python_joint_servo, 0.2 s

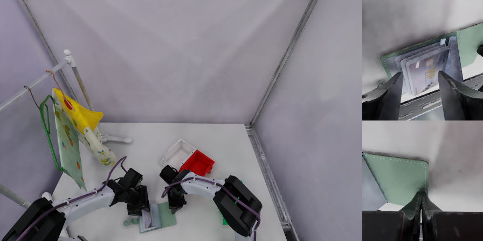R joints 48 109 66 -40 -11 37, 180 -25 16, -6 22 -97, 19 -96 -23, 0. L joints -33 85 39 -27 17 -46, 173 103 32, 7 -39 -92, 17 -90 40, 44. Camera -59 -36 893, 68 -3 -73, -1 -100 3
right.servo_j([0.832, 1.902, 1.150, -0.697, -0.185, 0.652])
right.gripper.move(0.000)
left.servo_j([-0.577, 1.484, 0.684, -0.477, 0.288, -0.806])
left.gripper.move(0.044)

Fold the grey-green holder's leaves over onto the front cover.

right.servo_j([0.835, 1.904, 1.142, -0.690, -0.171, 0.654])
left.servo_j([-0.569, 1.459, 0.678, -0.452, 0.344, -0.806])
